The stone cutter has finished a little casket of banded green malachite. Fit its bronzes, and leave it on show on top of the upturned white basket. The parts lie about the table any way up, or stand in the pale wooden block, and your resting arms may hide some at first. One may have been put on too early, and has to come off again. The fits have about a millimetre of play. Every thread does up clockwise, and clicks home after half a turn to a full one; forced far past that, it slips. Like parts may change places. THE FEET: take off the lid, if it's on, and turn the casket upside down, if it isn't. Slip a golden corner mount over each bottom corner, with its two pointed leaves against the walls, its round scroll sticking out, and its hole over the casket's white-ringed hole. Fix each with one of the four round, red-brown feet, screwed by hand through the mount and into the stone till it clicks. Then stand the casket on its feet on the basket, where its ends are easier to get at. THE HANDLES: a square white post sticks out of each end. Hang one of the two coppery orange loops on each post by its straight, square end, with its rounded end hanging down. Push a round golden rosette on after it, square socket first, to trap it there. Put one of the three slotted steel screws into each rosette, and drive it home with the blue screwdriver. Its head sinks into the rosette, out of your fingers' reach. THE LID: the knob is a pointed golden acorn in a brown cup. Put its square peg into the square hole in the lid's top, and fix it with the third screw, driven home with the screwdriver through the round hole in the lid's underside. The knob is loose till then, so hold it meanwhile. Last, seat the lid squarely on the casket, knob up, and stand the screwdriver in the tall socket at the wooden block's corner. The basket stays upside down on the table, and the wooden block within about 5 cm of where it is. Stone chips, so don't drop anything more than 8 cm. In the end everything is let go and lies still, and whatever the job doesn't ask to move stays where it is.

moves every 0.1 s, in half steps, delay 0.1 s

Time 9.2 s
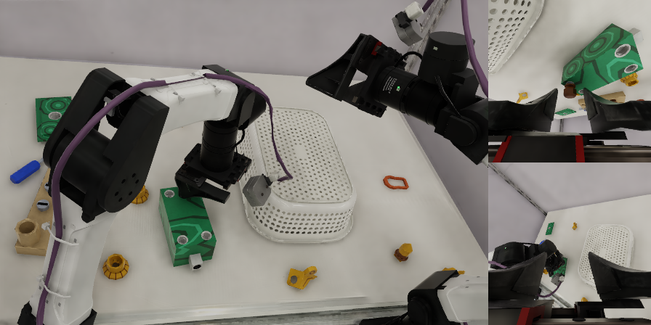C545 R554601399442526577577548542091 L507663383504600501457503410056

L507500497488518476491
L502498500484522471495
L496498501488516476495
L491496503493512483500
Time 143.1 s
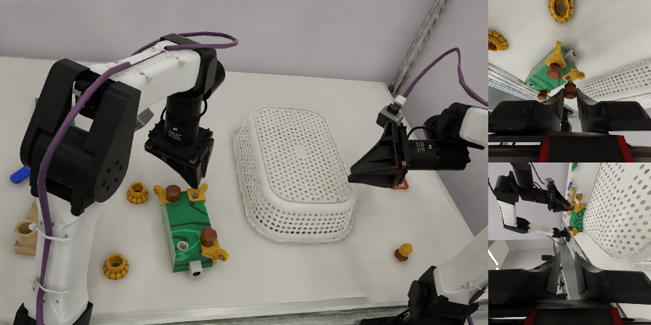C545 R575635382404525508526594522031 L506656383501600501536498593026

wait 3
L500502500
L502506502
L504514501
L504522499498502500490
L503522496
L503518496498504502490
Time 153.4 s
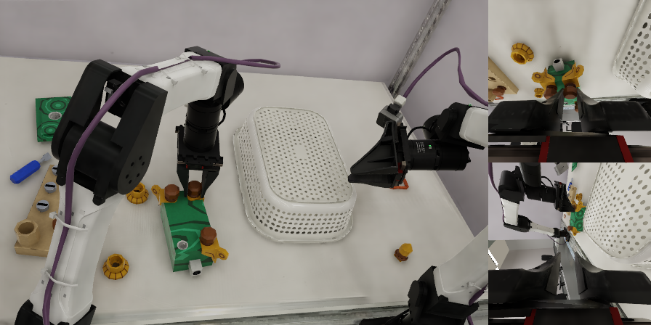C545 R575635382404525508526594522031 L507664382501600500600499497027

L505504507496604499490
L505504507496604499490
L507504507496604499490
L507506509496604499490
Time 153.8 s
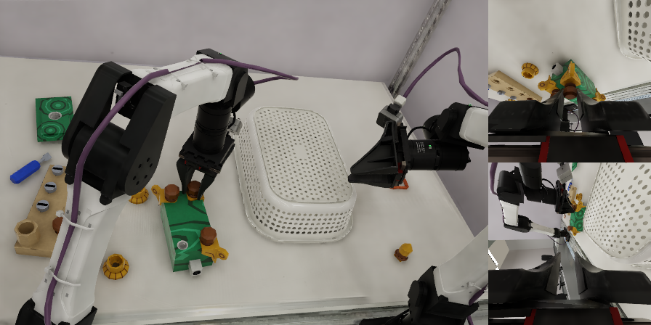C545 R575635382404525508526594522031 L507664381500600499591499459027

L509506509496604499490
L509506509496602499490
L511506508496598497490
L512506504496580497490
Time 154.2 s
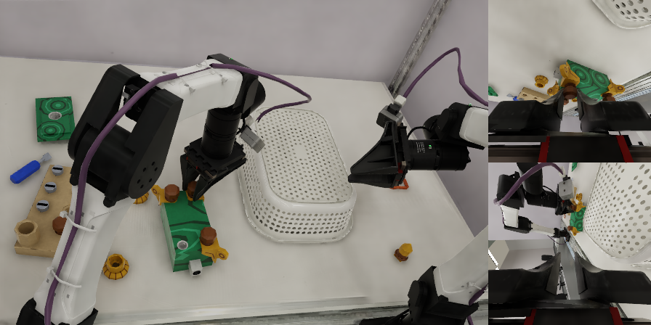C545 R575635382404525508526594522031 L507664381499600499565500424027

L512506498496562497490
L510504498497542495490
L510504498495526495490
L510504498495518493490
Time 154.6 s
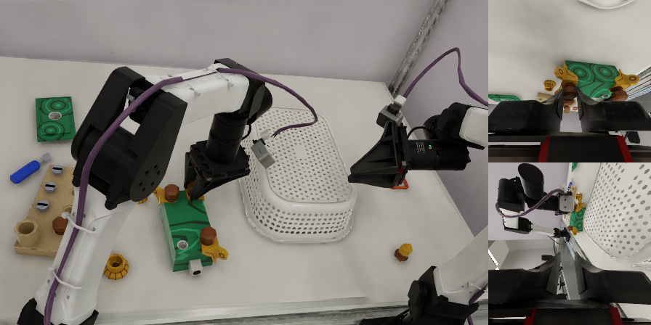C545 R575635382404525508526594522031 L507664381496600499544501410027

L510504498495512493490
L510504498495512493490
L510504498495510493490
L510504498495508493490
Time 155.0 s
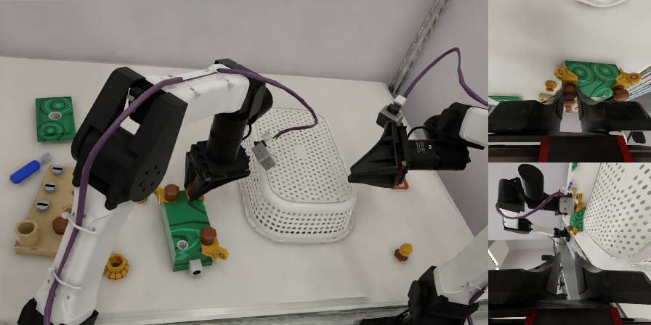C545 R575635382404525508526594522031 L507664381496600499540500408027

L510504498497506493490
L510504498497502493490
L510504500
L508504499
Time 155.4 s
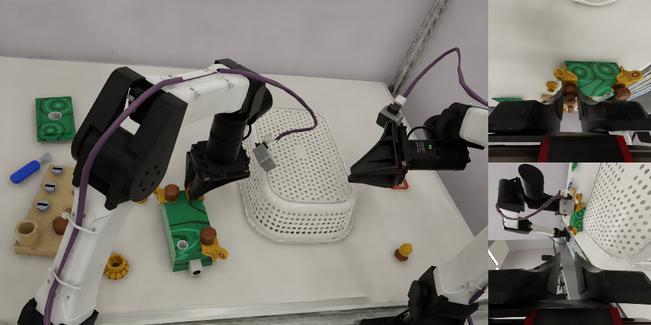C545 R575635382404525508526594522031 L507664381497600498537499407027

L510504500
L510504498
L508502499
L508504499
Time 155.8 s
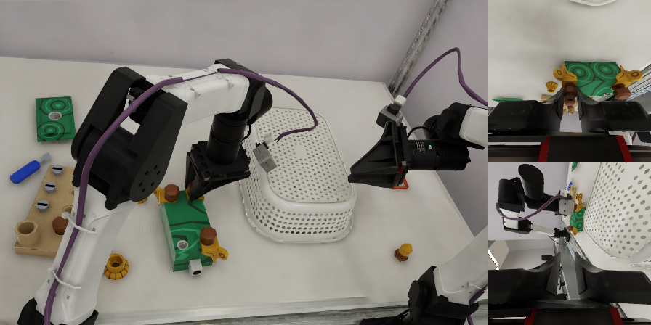C545 R575635382404525508526594522031 L507664381497600498537499407027

L508502499
L508502499
L508502499
L506502499
L508502499
L506502499
L506502499
L506502499
L505504505501520496490
L505504509503542494490
L501504504503546494490
L498504502503544496490
L500504502502530498490
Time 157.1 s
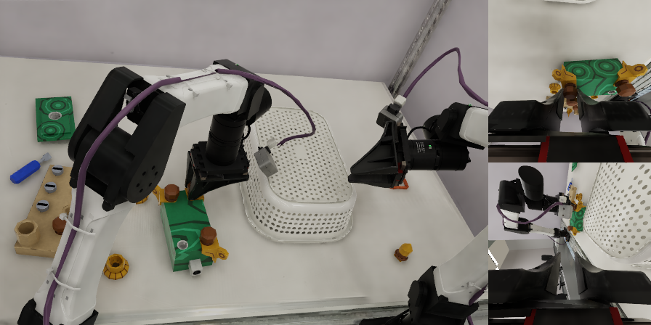C545 R575635382404525508526594522031 L507664381499600498524498403027

L500504502502520500490
L500504500502512502490
L500504500504508503490
L500504502504506503490
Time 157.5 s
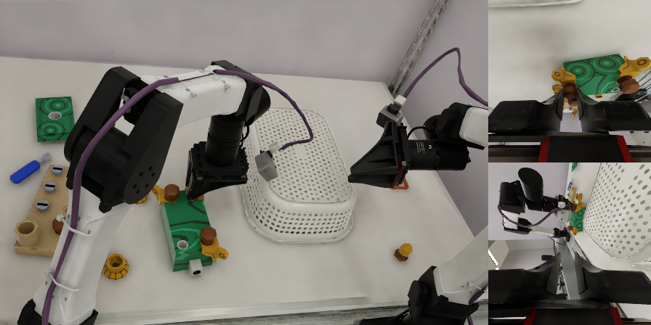C545 R575635382404525508526594522031 L507664381500600498516498401027

L500504502504506503490
L500504500502506502490
L500504500502506502490
L500504500502506502490
L500504500
L500504500
L500504500
L500504500
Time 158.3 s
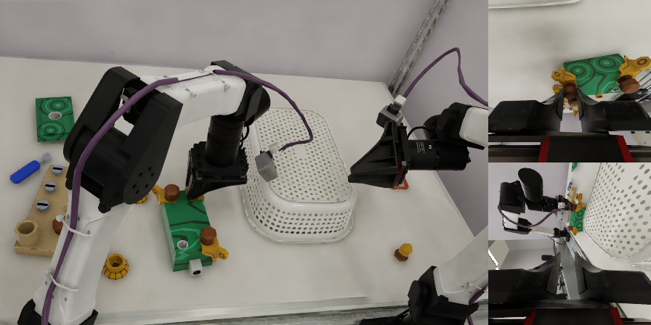C545 R575635382404525508526594522031 L507664381500600498515498401027

L501504506506526503490
L502504510508548501490
L504506511510570502490
L504506511510582502490
L505506509508588503490
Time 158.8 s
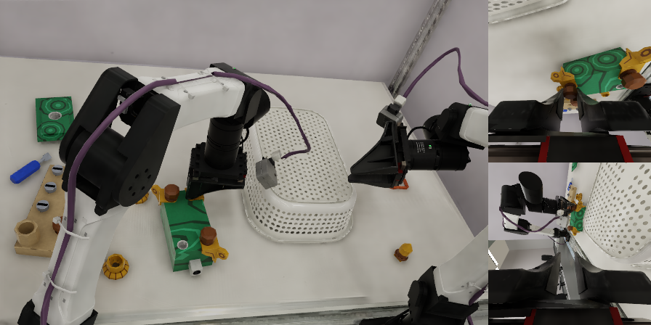C545 R575635382404525508526594522031 L507664381501600499493499400027

L505504509508590503490
L505504509506588503490
L503504507506586503490
L501506504506568503490
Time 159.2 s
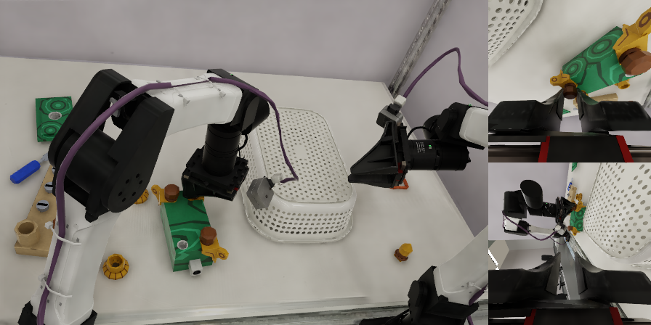C545 R575635382404525508526594522031 L507664381501600499456500410027

L500506500506550503490
L500506500504534503490
L500504500501522504490
L498504500501516504490
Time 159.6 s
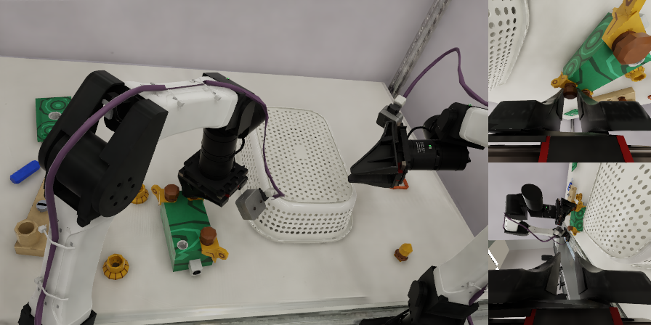C545 R575635382404525508526594522031 L507664381502600501441502419026

L498504500501512504490
L498504500501512504490
L498504500501510504490
L498504500501510504490
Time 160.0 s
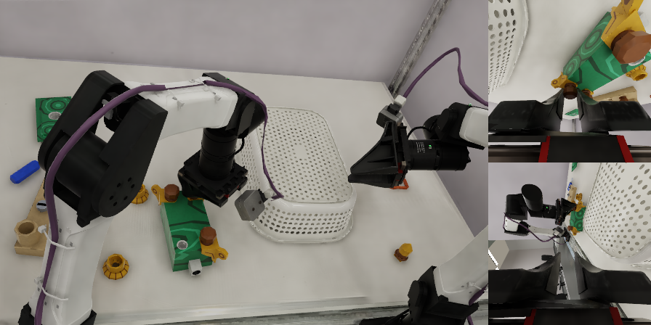C545 R575635382404525508526594522031 L507664381502600501441502420026

L498504500501510504490
L498504500501510504490
L498504500501510504490
L498504500501510504490
L498504500501510504490
L498504500501510504490
L496504497501496504490
L496502497499482504490
L498502500501476504490
L500500502501474504490
L500500500499480504490
L500500500499486504490
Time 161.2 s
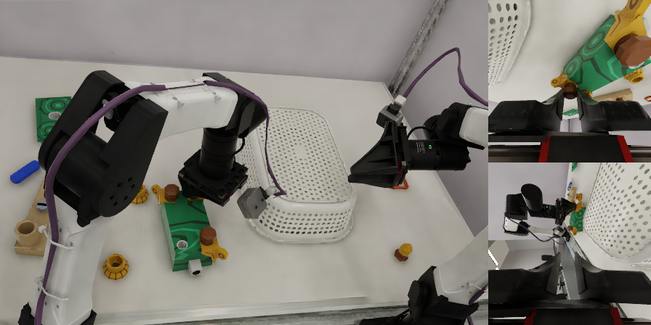C545 R575635382404525508526594522031 L507664381502600501447502415026

L500500500499492504527
L500500500499494504527
L500500500499496504525
L498496502501498504500
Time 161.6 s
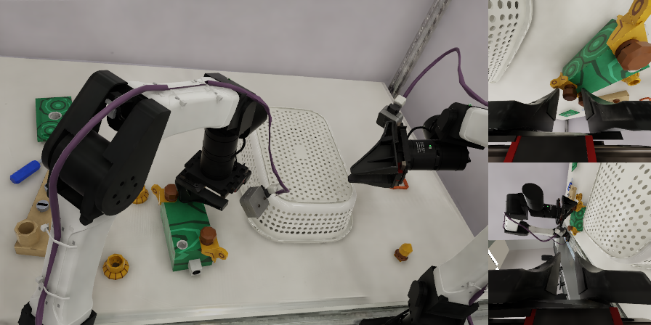C545 R575635382404525508526594522031 L507665381502600500450501413052

L498492502
L498492502
L498492502
L491484495499502506500
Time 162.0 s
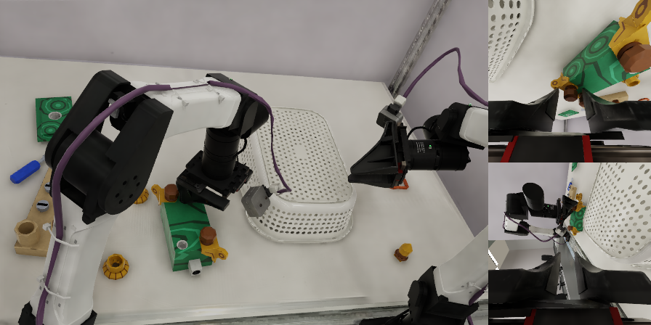C545 R575635382404525508526594522031 L507665381502600500451501413052

L485476490497500508500
L485454490497500506500
L485438490
L489440492
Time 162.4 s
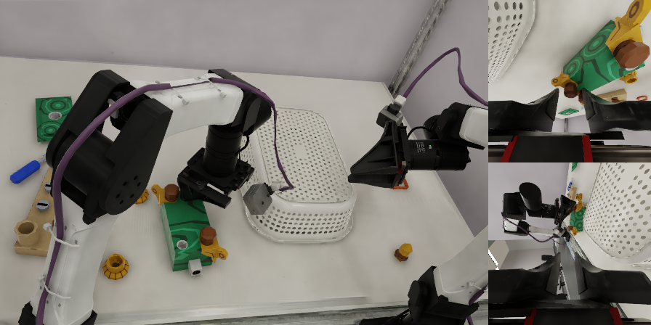C545 R575635382404525508526594522031 L508661381501600500450500413052

L491446495502500502500
L471462489501494506500
L452470484501488508500
L406462477502476514500
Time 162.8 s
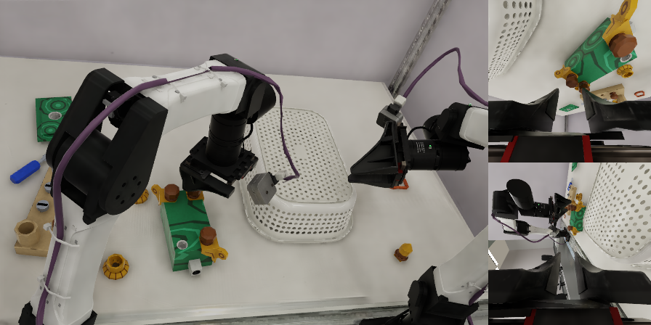C545 R575635382404525508526594522031 L507657381500600500451500413052

L367452469501464516500
L329446465503456521500
L312446462505450521500
L312466462505452521500
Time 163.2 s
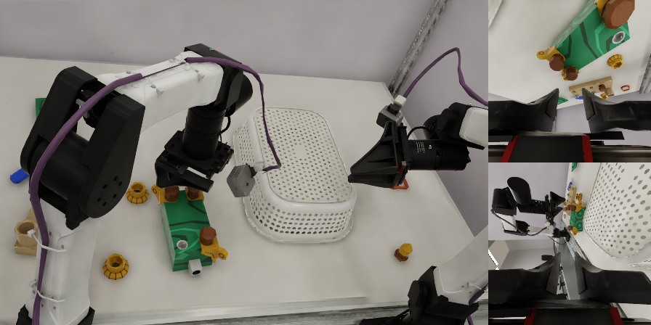C545 R575635382404525508526594522031 L489651378493600500468498405052

L316484461505454523500
L318504461505454523500
L319514466505456523500
L321518468506456523495
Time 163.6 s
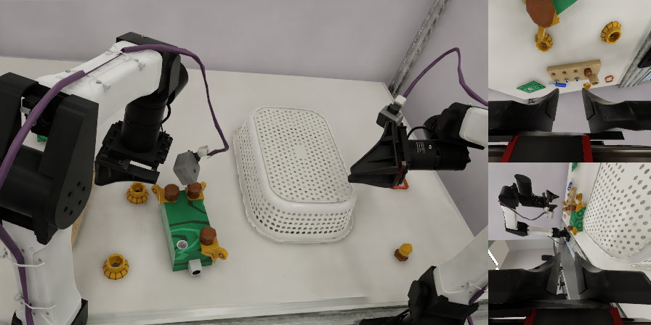C545 R575635382404525508526594522031 L462652372484599496494495400052

L322520474508458524495
L322520474508460524494
L322520472508460526500
L324518473508460526500
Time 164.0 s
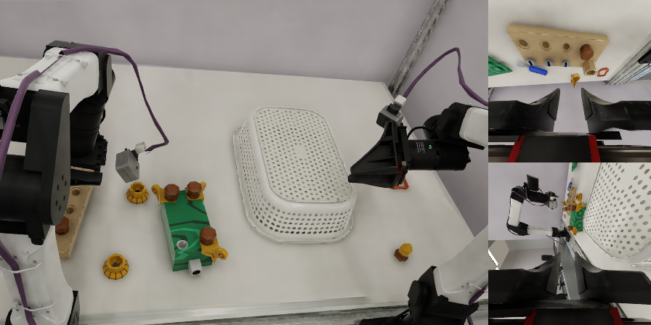C545 R575635382404525508526594522031 L435657368477597491522496402046

L326522471508460526500
L360538476503470521500
L394554477500478514500
L444552481495490509500
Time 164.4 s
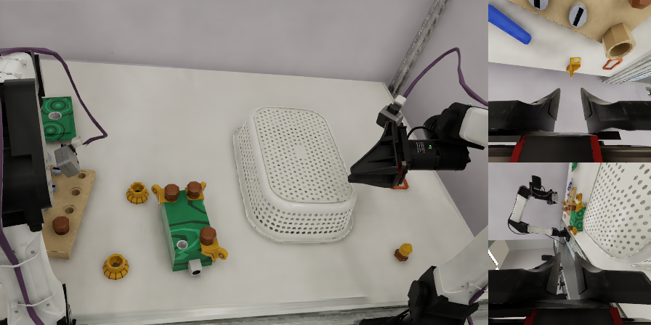C545 R575635382404525508526594522031 L413661363472595487543501410046

L474544482493498503500
L486524486495502503500
L488512484
L488506486
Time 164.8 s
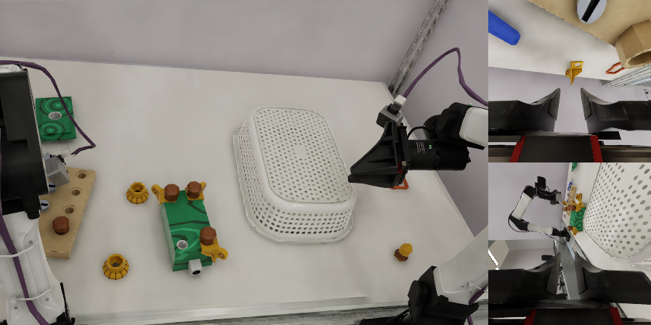C545 R575635382404525508526594522031 L412666363472595485544499410046

L488504486
L488502486
L488502484
L490500486
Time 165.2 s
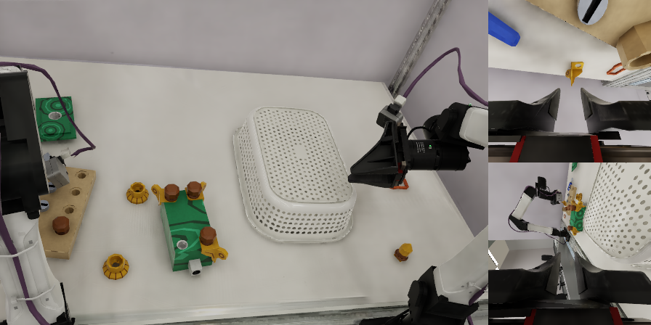C545 R575635382404525508526594522031 L412667363471595485544499410046

L491498491
L494494497
L498494500
L500494500
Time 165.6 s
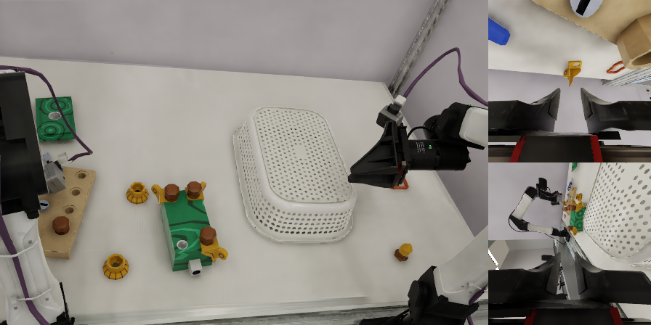C545 R575635382404525508526594522031 L410668361470594484543498410046

L500494500
L500494500
L500496500
hold
hold
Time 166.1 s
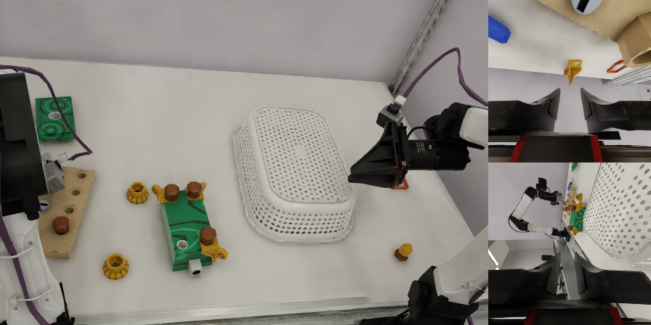C545 R575635382404525508526594522031 L410667361470594484543499410046

hold
hold
L492508501502502502500
L484514501503506505500
L480524499503504505500
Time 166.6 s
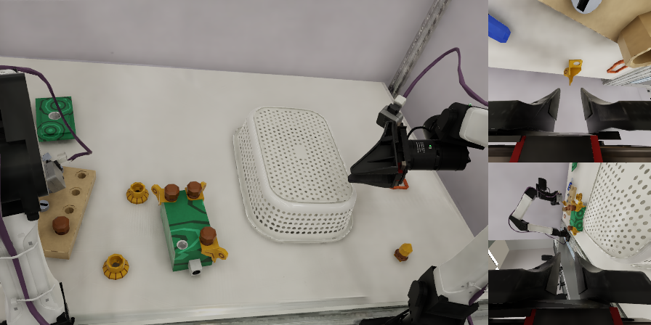C545 R575635382404525508526594522031 L410668361470594484543499410046

L478530501504504503500
L482530501
L486530502502502500500
L492526501
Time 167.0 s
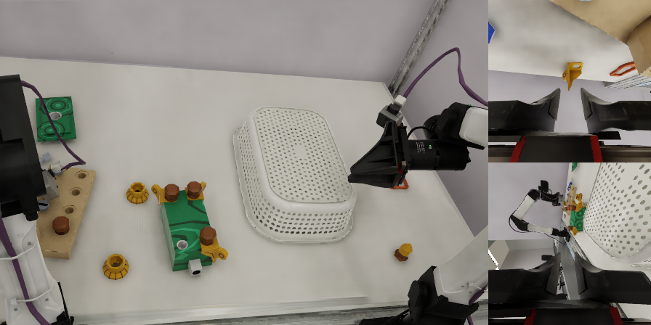C545 R575635382404525508526594522031 L407672359469594485543500410046

L496522499498502500500
L498518500
L500516500
L500512502
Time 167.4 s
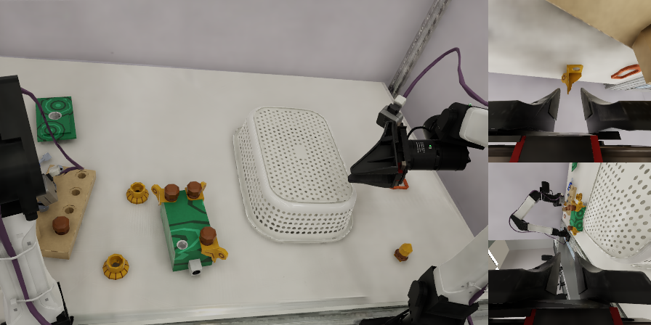C545 R575635382404525508526594522031 L407673359468594486542501409046

L500512502
L500512502
L500512502
L500512500
L500510500
L500506500
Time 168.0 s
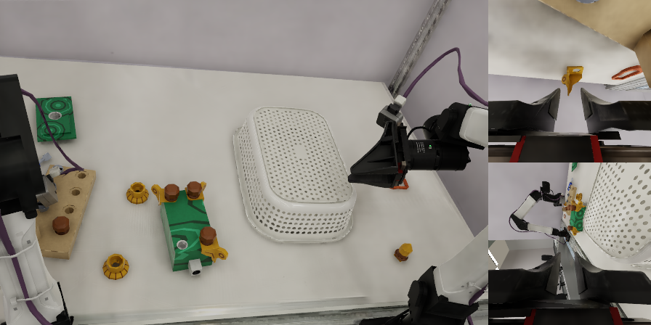C545 R575635382404525508526594522031 L407675359469594485542500409046

hold
hold
hold
L500500500498500500460
